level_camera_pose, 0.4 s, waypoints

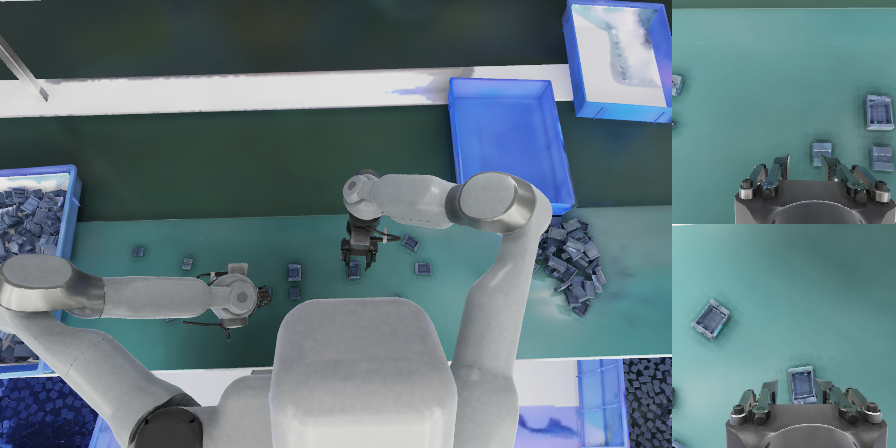R 60 1250 443, -1 98 -19, -100 0 5, 43. L -208 1251 373, -2 94 34, 100 0 7, 37. Camera 1302, 0 91 41, 100 0 0
R515813361499598481400500505043 L448813343498594534600500507037

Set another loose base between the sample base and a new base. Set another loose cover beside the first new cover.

R536811347486595474413500549055 L417811334494594534598500520046
